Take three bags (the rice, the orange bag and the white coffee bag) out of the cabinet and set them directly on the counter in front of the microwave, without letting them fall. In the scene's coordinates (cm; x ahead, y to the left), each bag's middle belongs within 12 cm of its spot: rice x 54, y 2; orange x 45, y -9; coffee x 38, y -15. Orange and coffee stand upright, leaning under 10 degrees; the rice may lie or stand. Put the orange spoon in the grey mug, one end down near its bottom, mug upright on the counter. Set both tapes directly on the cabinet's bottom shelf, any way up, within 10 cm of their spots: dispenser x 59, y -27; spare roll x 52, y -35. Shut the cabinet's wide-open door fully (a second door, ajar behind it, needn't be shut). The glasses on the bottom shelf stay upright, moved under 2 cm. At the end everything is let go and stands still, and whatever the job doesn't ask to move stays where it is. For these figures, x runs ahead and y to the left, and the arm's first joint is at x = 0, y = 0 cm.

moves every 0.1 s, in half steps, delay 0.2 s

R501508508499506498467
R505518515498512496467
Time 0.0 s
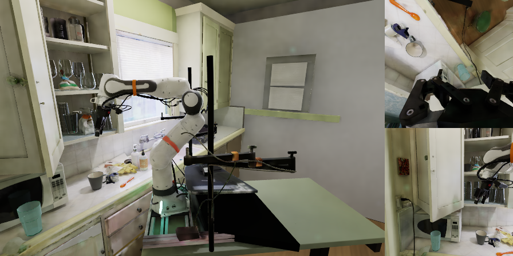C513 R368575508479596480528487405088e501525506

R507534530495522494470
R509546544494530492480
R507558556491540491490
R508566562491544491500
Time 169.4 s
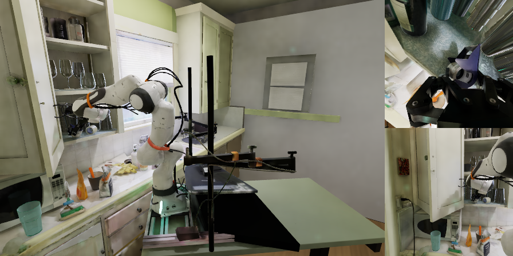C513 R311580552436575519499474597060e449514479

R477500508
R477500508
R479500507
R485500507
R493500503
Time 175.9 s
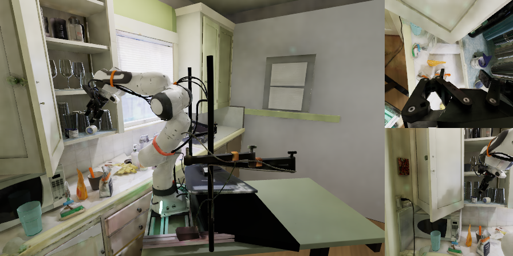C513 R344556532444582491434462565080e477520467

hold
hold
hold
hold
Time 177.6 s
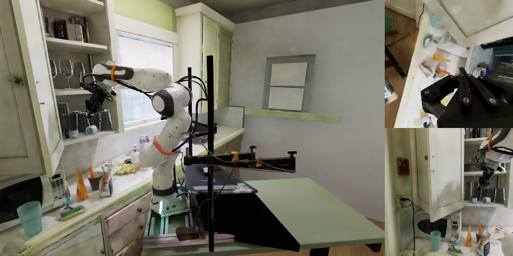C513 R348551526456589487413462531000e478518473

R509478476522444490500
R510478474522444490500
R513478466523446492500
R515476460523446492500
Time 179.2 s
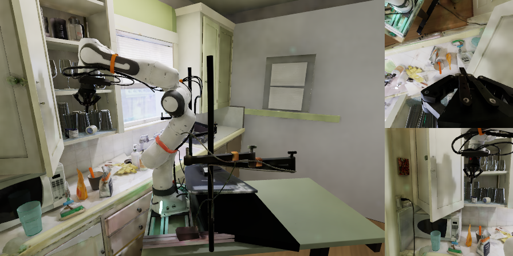C513 R364538495484599503427490432000e483518478

R528488426523464496500
R530488421523462496500
R527488424523464496500e516508497
R529488419523464496500
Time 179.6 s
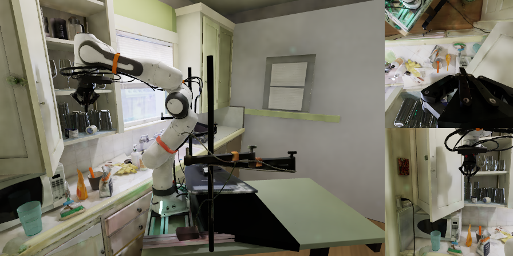C513 R368536485485598509438498421000e485519477

R530488416523462496500
R528488415522462495500
R527488413524462496500
R525490410526462495500
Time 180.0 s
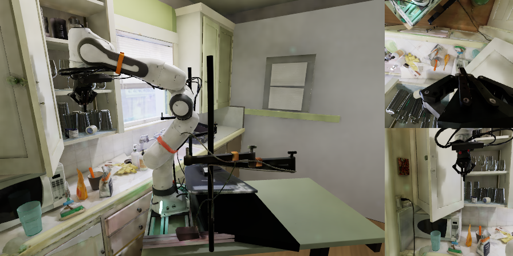C513 R373534473485597516451507413000e488520477

R521492416524464496500
R518492413524462494500
R515494410525460493500
R511496421523462492500
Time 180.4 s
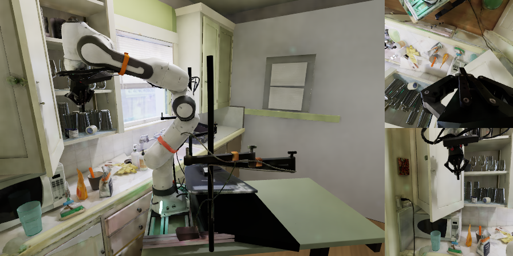C513 R378532461483595525465518408000e489521477

R504500415525460491500
R501502410526458490500
R497502425522464490500
R492508418524462489500
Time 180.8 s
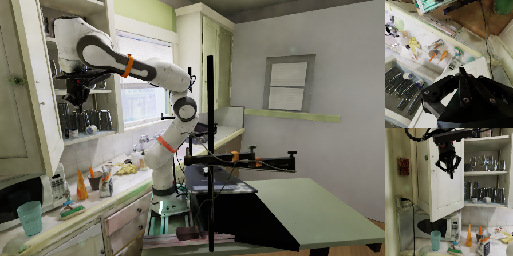C513 R381531449479592533480529406000e488521475

R485510413527458488500
R474520407531452486500
R462528405533450485500
R444538420533454485500
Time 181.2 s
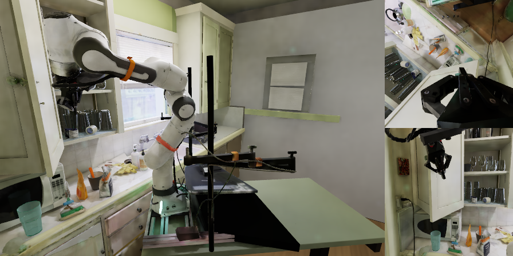C513 R382531438476588541496542409000e483519474

R431544430532456483500
R417550443530460484500
R408556451527460486500
R418550460518466487500
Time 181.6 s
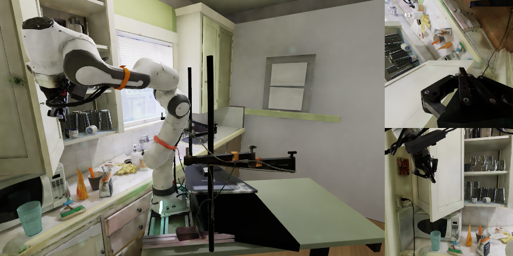C513 R376536428471580552515557420000e474518471

R422550463517468488500
R426550463517468488500
R435544463516470491500
R443542466514474492500
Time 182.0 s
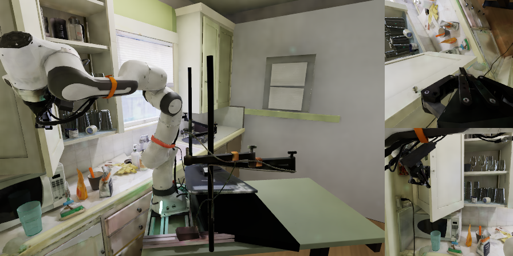C513 R365543425468575558527566429000e464517470

R453536468512476492500
R458532470512478492500
R464528472510480493500
R469526475508480494500
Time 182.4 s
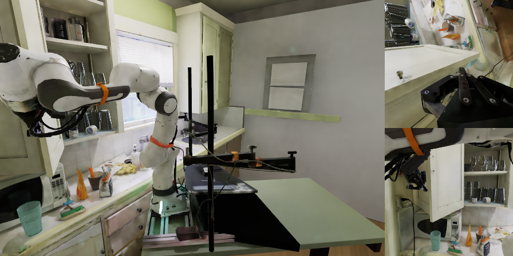C513 R357547423465572560534569436000e459517468

R477520478506484495500
R479520479506484495500
R478522479506484495500
R475522478509484496500
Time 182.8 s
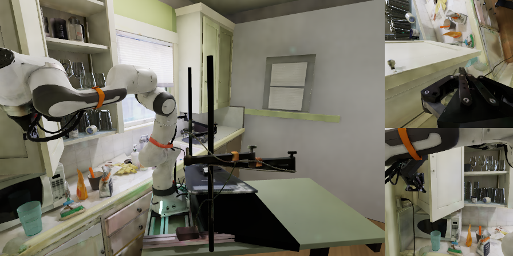C513 R354549422464571560537570439000e457517467

R473524479509484496500
R478522481509486496500
R484518483508488499500
R488516483508490499500
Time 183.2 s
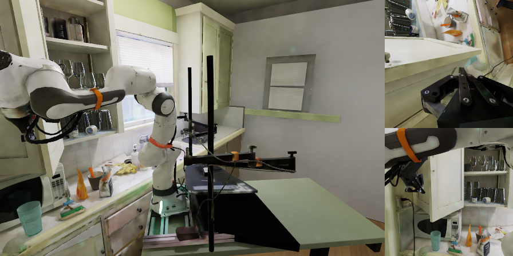C513 R352551421463571560540571441000e457518466

R490516483505490498500
R488516483505490498500
R488516483505490498500
R492514486505492498500
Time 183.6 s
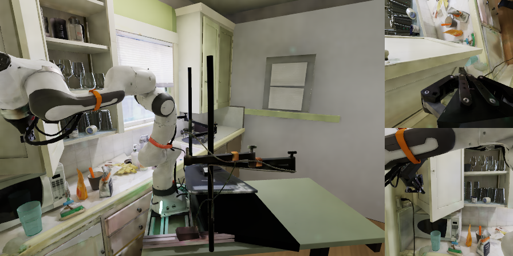C513 R351551421462570560540571442000e457518465

R496512491504494498500
R500510496
R501508497
R502506499
